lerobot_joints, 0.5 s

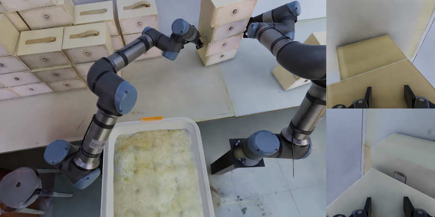R joints -95 -117 -91 -41 130 66, 707 -498 204, 33 62 -71, -79 -24 -57, 49. L joints -130 -142 -51 -36 85 -141, 646 -261 198, 45 -48 -75, 89 27 36, 48. Camera -209 -22 1076, 42 0 -91, -4 -100 -2
{"right_j1.pos": -95.0, "right_j2.pos": -117.0, "right_j3.pos": -91.1, "right_j4.pos": -40.7, "right_j5.pos": 130.2, "right_j6.pos": 66.4, "right_grip.pos": 56, "left_j1.pos": -129.8, "left_j2.pos": -142.1, "left_j3.pos": -50.9, "left_j4.pos": -36.1, "left_j5.pos": 85.2, "left_j6.pos": -141.3, "left_grip.pos": 55}

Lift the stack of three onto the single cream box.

{"right_j1.pos": -96.4, "right_j2.pos": -119.1, "right_j3.pos": -87.6, "right_j4.pos": -42.3, "right_j5.pos": 130.9, "right_j6.pos": 66.0, "right_grip.pos": 55, "left_j1.pos": -129.8, "left_j2.pos": -147.1, "left_j3.pos": -41.2, "left_j4.pos": -40.2, "left_j5.pos": 84.3, "left_j6.pos": -140.5, "left_grip.pos": 55}
